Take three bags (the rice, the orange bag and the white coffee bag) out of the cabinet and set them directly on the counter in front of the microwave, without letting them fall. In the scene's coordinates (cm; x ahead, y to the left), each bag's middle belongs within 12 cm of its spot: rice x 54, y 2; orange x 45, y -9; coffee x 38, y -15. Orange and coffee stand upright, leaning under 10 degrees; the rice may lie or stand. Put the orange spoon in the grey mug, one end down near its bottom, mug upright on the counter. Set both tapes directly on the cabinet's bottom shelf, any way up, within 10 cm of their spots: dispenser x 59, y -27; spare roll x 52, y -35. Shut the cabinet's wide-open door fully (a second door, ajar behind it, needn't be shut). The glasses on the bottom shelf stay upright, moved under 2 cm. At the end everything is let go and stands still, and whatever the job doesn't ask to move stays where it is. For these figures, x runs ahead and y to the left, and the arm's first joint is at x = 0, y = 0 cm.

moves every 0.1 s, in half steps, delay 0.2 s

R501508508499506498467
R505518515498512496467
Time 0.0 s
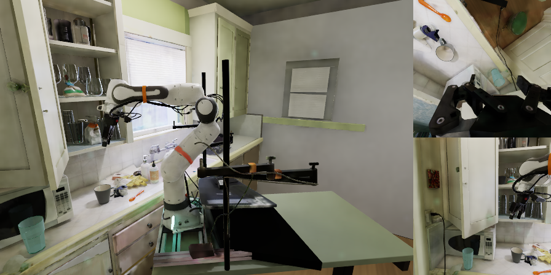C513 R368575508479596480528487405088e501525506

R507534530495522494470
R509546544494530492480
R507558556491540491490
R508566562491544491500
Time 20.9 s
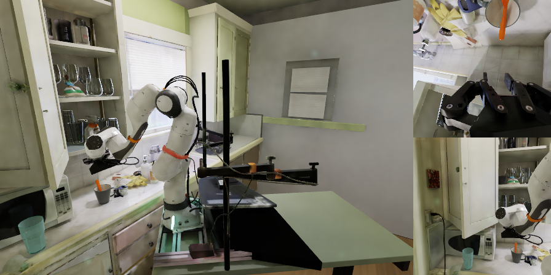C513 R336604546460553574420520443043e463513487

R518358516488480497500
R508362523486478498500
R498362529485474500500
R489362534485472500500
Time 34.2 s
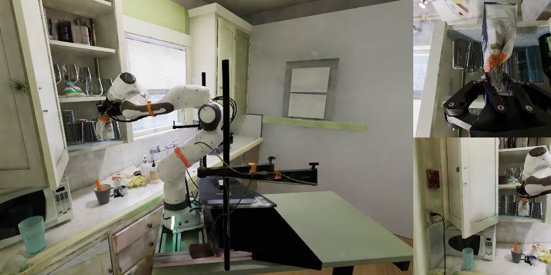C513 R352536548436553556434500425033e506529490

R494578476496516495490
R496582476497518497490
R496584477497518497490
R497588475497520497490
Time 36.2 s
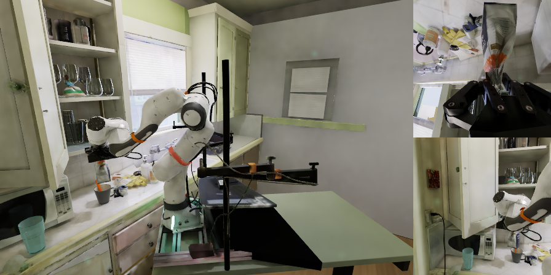C513 R350594529465563569412503452033e487521474

R529568502510518507490
R530572508511518506490
R535582509511520506490
R528566509509516505490e463490497
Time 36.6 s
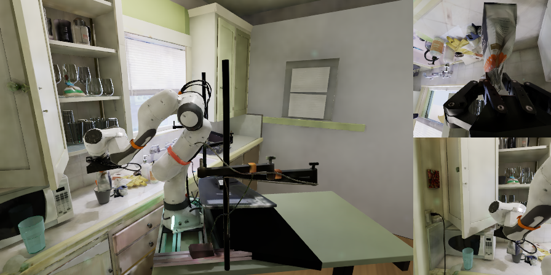C513 R353605526470561573409503460033e483520472

R529568516510516507490e456488500
R530570522510516507490
R530578524512516508490
R529586526511516506490
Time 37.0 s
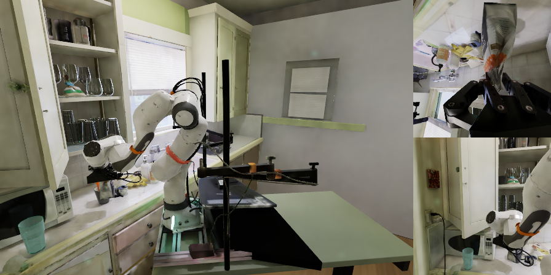C513 R356616526474559576406502467033e476519470

R526582528510514507490
R520570526507510506490
R514558527506508504490
R511546524506504504490
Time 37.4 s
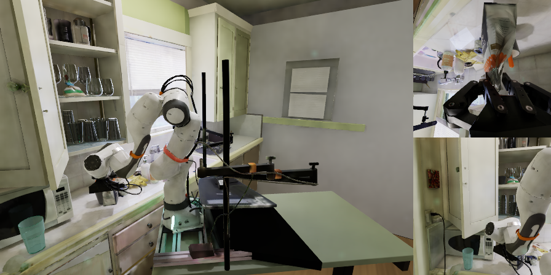C513 R359628528478556580404501473033e466517471

R505538522506502504490
R504522518506502504490
R503518516506502504490
R502514514508502503490
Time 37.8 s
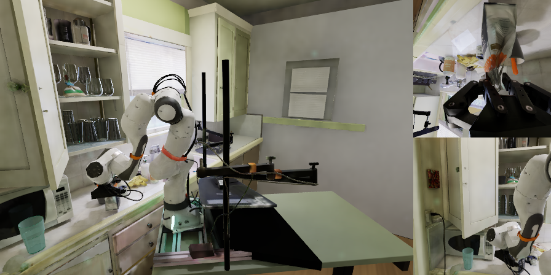C513 R360636530480556580403501475033e458515474

R503514516508500503490
R503516516506500504490
R504516518505500502490e469494529
R504516518505500502490e467494530
